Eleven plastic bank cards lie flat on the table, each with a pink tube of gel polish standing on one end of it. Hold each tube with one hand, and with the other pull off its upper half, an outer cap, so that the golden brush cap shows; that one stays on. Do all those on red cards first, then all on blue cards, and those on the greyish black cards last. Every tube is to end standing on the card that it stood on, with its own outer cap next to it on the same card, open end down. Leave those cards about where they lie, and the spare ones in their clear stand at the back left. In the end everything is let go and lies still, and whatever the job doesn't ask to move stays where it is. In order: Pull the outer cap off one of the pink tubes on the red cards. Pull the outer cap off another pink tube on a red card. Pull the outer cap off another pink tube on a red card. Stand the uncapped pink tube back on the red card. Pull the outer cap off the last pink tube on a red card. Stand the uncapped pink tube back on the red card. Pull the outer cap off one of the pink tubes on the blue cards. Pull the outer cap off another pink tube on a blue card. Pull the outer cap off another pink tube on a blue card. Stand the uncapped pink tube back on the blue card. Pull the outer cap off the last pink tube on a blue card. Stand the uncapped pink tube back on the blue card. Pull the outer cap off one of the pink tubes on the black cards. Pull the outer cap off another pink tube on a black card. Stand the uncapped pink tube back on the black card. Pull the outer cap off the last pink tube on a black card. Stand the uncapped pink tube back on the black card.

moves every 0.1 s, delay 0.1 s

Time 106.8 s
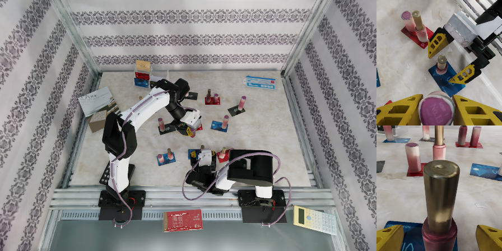C560 R510732350493525597600498508063 L507705357554577465444502417024

hold
L502501499502499499490
L504501498504499498490
R503495494500501499500 L505511496506499497490
R506490488500503498500 L507516493507499496490
R512482476500503496500 L508524487508499495490
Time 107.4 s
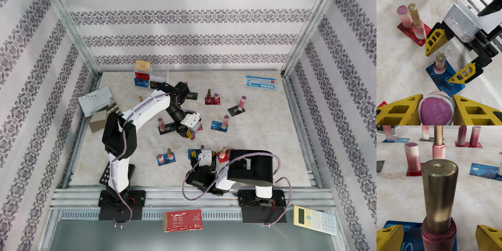C560 R510732350493525597600497508063 L507711355553577464444500417024

R514473468500503496500 L509529486509499494490
R519469464494499495500 L509537488507499495490
R527471464487496491500 L510542493505499497490
R541473475478491484500 L509536500505499497490
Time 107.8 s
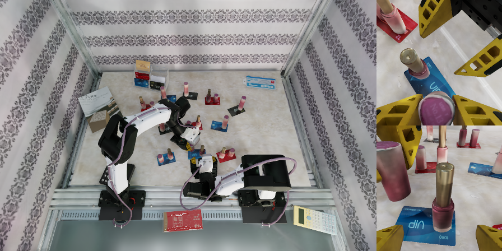C560 R510725339490527596599498511063 L506725347552577463443499418024

R546476483471486479500 L507531502504499498490
R535467498466480481500 L504524502502499500490
R525462508464474482500 L502519500
R508459525473468487500 L501510502
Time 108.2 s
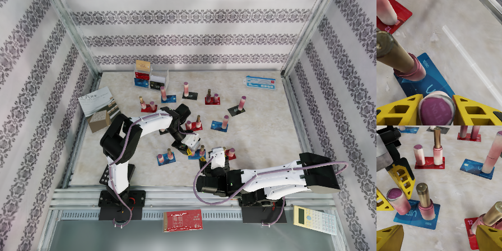C560 R520711337483549585598500520063 L507733346554577465444501417024

R490454534481462495500 L501505503
R492465537492455496500 L501503503
R493469538501450499500 L500503503
R499482529506445503496 L500503503
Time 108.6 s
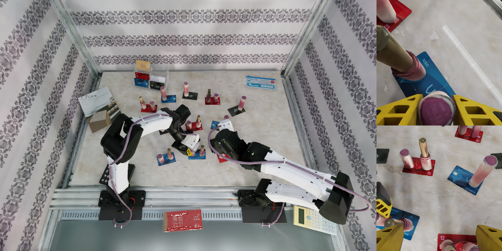C560 R528702353475568569593498535063 L507734346554577465444502417024

R503489523510442506500 L501503503
R508483521518441510500 L501509503
R513477520524440513500 L501515503
R518479517524444518500 L500515503
